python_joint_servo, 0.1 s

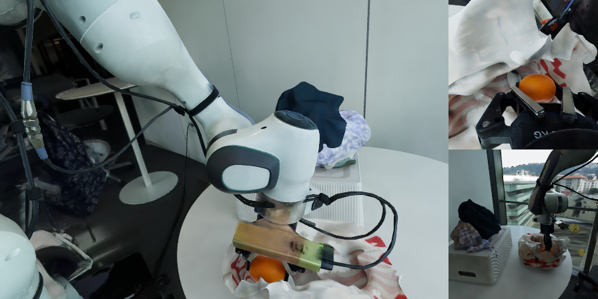R joints 29 12 -37 -144 23 140 -69, 407 -53 96, -17 15 -97, -63 74 22, 76. Camera 192 -399 571, 40 82 -40, 85 -50 -17
arm.servo_j([0.499, 0.213, -0.649, -2.505, 0.407, 2.447, -1.213])
arm.gripper.move(0.076)

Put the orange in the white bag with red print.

arm.servo_j([0.464, 0.262, -0.606, -2.507, 0.506, 2.491, -1.294])
arm.gripper.move(0.036)
